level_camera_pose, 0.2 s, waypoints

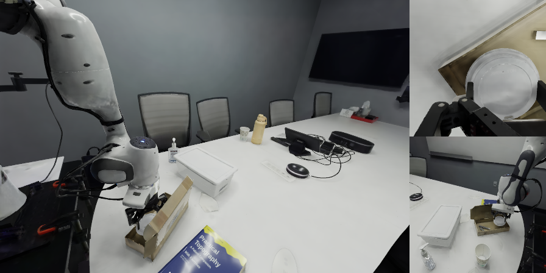R -176 568 428, -4 100 2, 80 2 60, 74. Camera 648, 3 42 91, 100 -6 0
R456642357496600502580502560074

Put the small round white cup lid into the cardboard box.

R457652357495600502580503560035
